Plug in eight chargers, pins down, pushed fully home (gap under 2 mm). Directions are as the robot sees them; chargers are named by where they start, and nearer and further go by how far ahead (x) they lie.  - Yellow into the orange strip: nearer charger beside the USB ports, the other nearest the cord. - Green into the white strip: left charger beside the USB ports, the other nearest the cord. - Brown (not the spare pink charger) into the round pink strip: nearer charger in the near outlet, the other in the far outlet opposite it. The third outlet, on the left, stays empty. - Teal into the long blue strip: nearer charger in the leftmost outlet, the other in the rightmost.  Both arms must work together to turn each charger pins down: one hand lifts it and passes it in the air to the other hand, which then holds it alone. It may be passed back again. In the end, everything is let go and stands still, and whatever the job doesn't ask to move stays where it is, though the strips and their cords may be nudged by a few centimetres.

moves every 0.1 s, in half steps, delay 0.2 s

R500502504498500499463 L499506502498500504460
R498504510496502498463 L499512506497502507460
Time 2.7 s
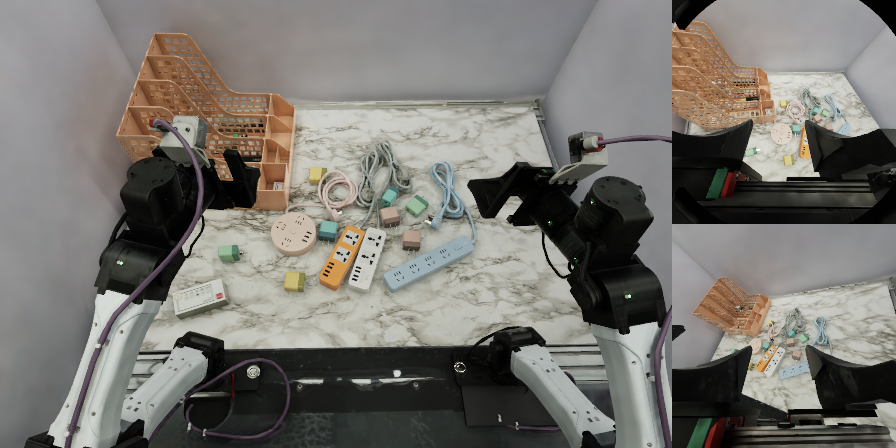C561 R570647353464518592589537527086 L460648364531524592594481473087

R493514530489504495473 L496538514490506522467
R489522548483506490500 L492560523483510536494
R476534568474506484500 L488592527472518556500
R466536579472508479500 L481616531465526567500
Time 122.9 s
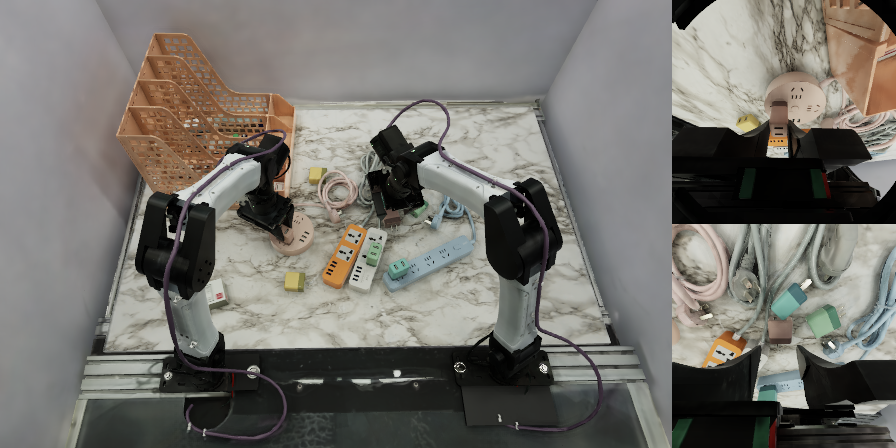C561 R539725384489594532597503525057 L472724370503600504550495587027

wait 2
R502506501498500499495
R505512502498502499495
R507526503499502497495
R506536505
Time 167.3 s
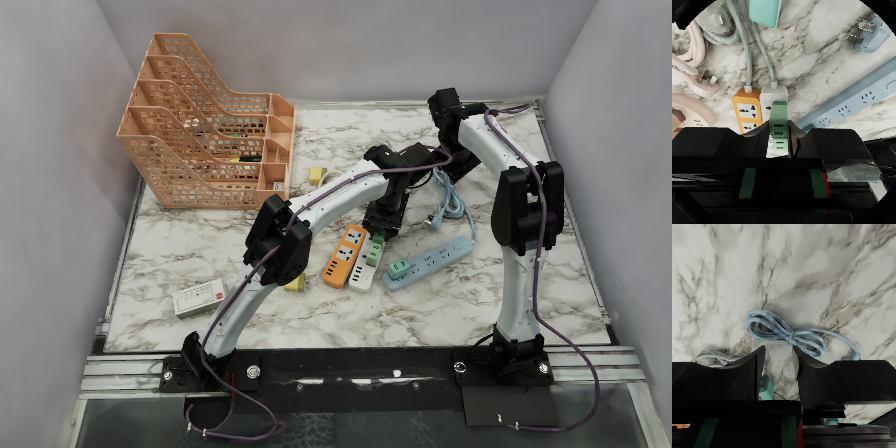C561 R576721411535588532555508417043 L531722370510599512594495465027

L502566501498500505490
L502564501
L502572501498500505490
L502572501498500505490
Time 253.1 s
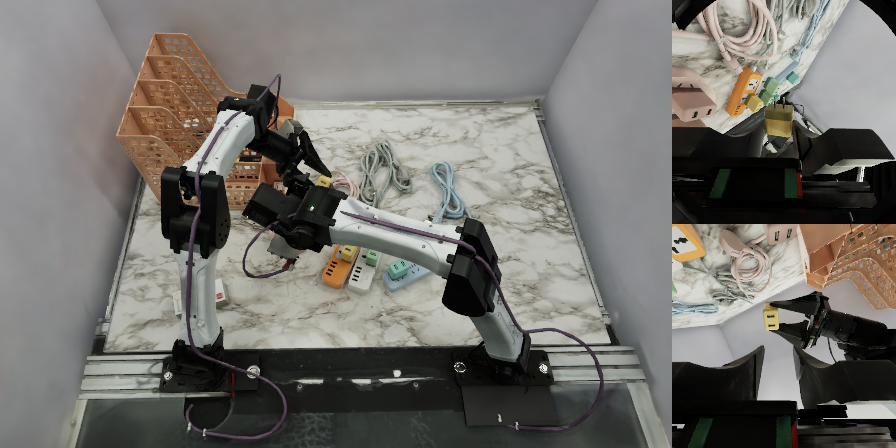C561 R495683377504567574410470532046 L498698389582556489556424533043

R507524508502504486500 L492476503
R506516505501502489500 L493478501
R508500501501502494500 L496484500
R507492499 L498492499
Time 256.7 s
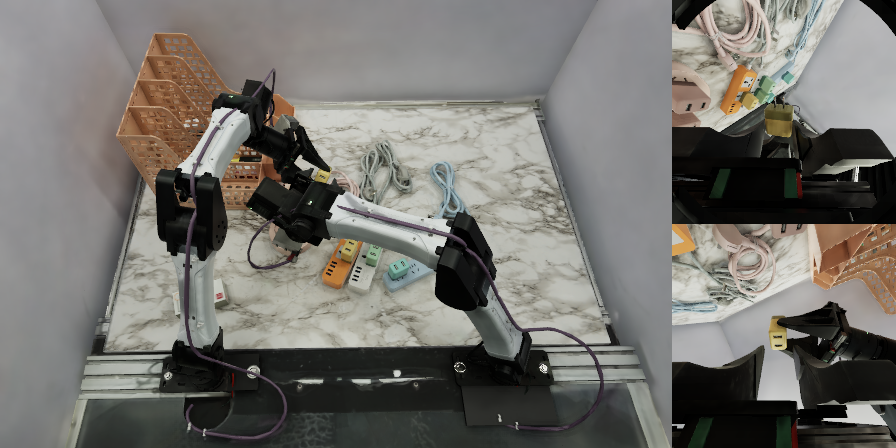C561 R497688383508565575410472534046 L498694390583555492554424535043

R502518514
R501516512
R501518507
R500518504
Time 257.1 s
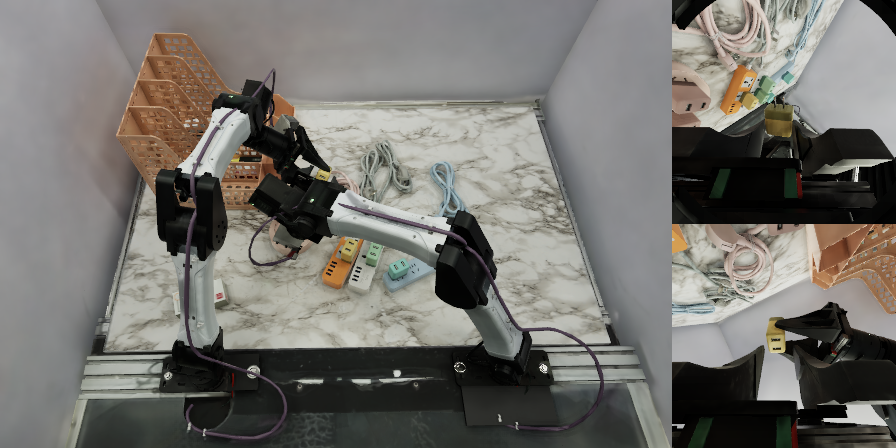C561 R497689385508565575410472534046 L498694390583555492554424535043

R501520503
R502518501
R502518501
R502516501
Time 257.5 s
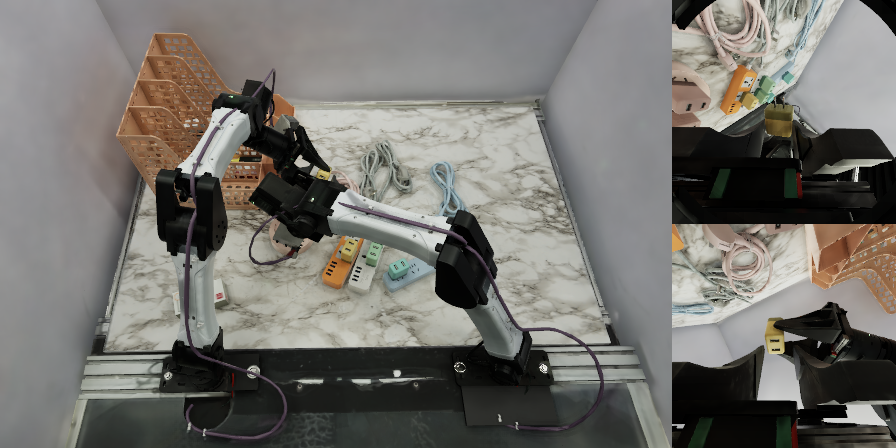C561 R497689386507565576410471533046 L498694390583555492554424535043

R502516501
R502514501
R502508501
hold
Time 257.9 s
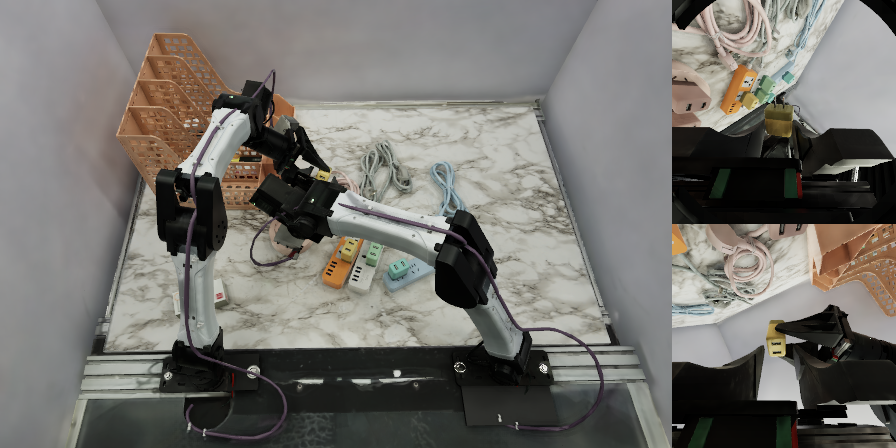C561 R497691386508566575409473533046 L497694390583555492554424535043

hold
R500496500
R500496500
R500496500
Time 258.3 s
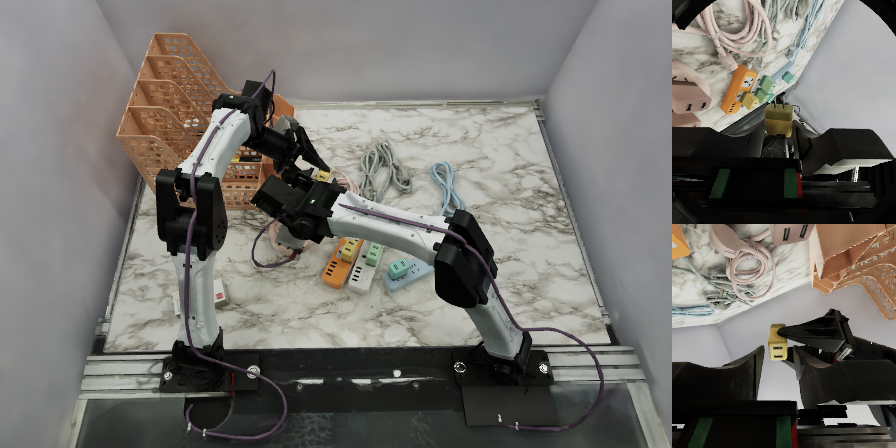C561 R497692386508566575409474533046 L497694390583555492554424535043

R500496500501500503460
R500496500501500503460
R500496500501500503466
R498494499501500503474
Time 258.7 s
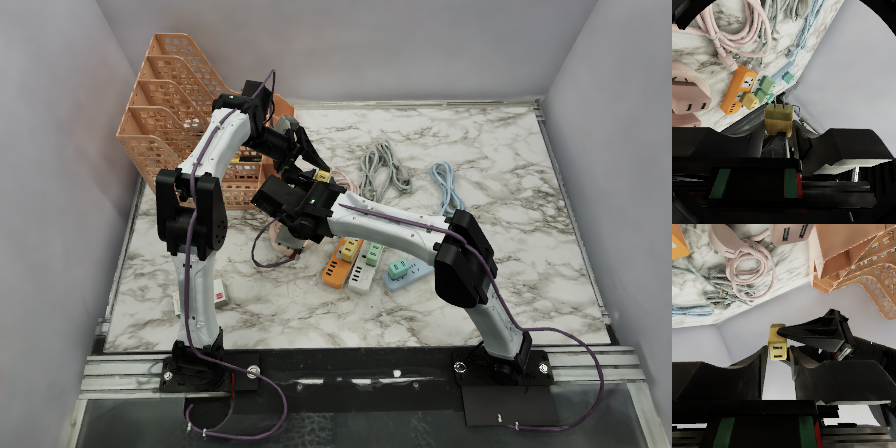C561 R497692386508566575409474533030 L497694390583555492554424535043

R498494499501500503474
R498494499501500503474
R500494500
R500494500
R498494499 L501498498500500500516
R499494497 L501498498498500499516
R501494498 L500498500498500499515
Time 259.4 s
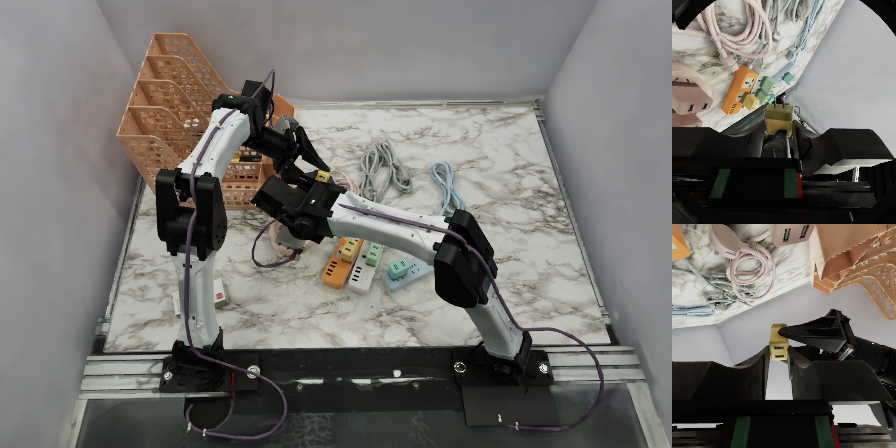C561 R497692386508566575409473533026 L497695390583555492554424535043

R503494499
R503492499
R503490499
R503490499
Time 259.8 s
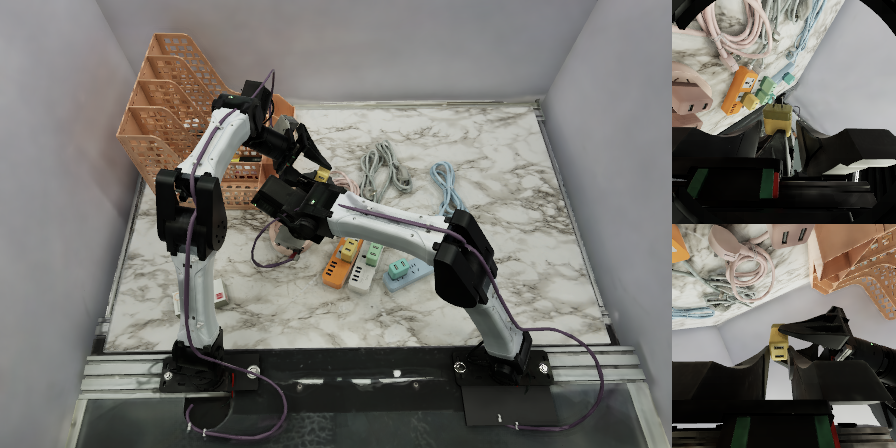C561 R497692386507566574410473533026 L497695390583555492554424535057

R503490499
R503492499
R506498501496500498490 L497494503
R509504504493500497490 L490490507
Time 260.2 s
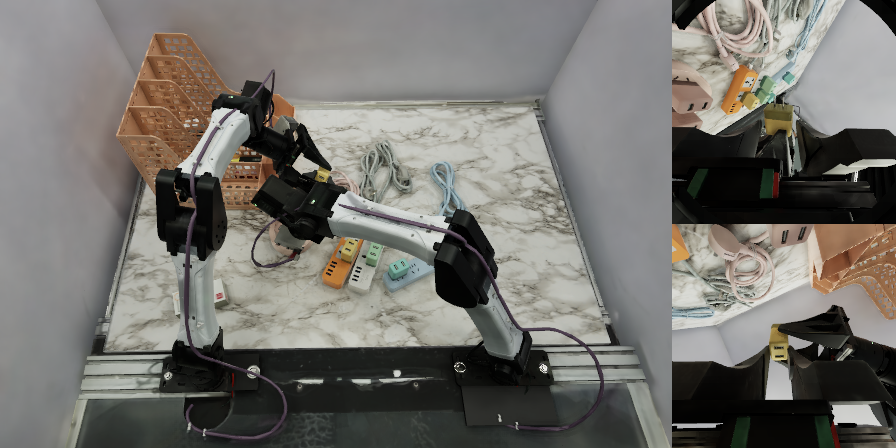C561 R497692386507566575410472533026 L497695390583556492554424536057

R521522503474496495490 L475480517
R531538505459494493490 L458472525
R549554498434492494490 L437466533510500498500
R563568487418490496490 L425464530512500497500
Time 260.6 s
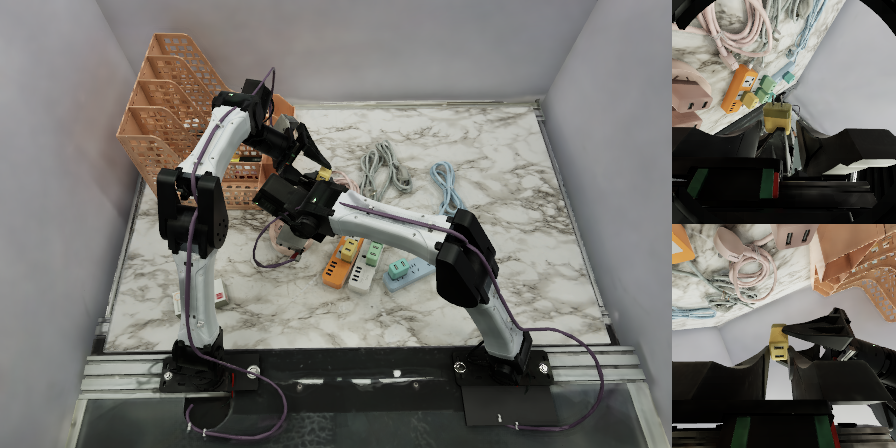C561 R498693386507570571409475533026 L496694391583556491555424535057

R571574460402490499490 L438470516515502496500
R575578433392488501490 L455474506516504494500
R569566406387492508490 L479484497511504496500
R561558390384494513490 L493488497507504494500
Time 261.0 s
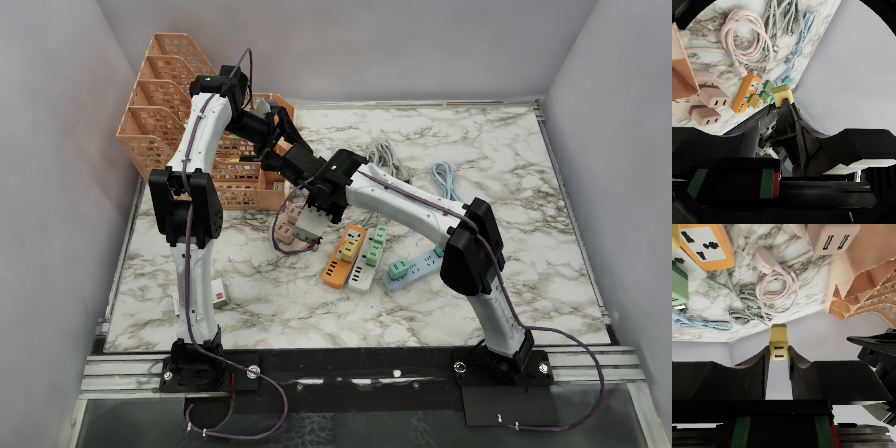C561 R510698388504591541410486540026 L486689397583556497554422531057

R546558394399496513490 L496488498506502496500
R531560402415498512490 L496486498506502496500
R514568421438496505490 L496488498
R501566439456496500490 L496488498
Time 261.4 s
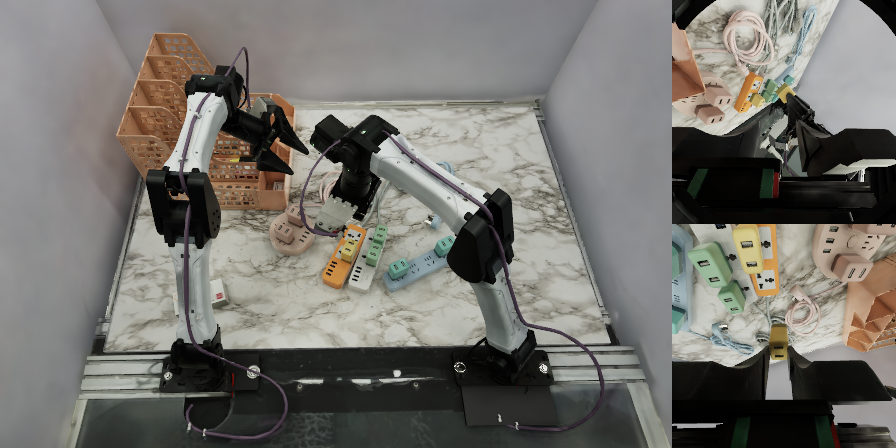C561 R519701380495600502411495545026 L485689397583556496554421529057

R496562452470494497490 L496488500
R493556462477496498490 L496488500
R491556467481494498490 L496490500
R486550474485494500490 L498490499
